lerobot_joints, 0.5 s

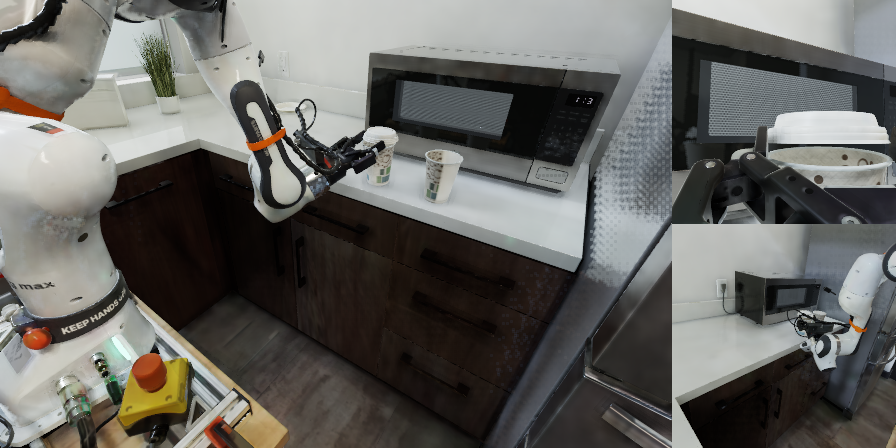R joints 21 39 -14 -129 -144 79 -1, 676 -75 127, 81 -39 43, -44 -90 1, 85. Camera -44 -509 405, 66 51 -55, 62 -78 2
{"j1.pos": 21.1, "j2.pos": 39.4, "j3.pos": -14.5, "j4.pos": -128.7, "j5.pos": -143.5, "j6.pos": 79.3, "j7.pos": -0.7, "grip.pos": 97}

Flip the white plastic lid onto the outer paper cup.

{"j1.pos": 21.4, "j2.pos": 37.3, "j3.pos": -14.7, "j4.pos": -130.1, "j5.pos": -143.6, "j6.pos": 80.4, "j7.pos": -0.9, "grip.pos": 80}
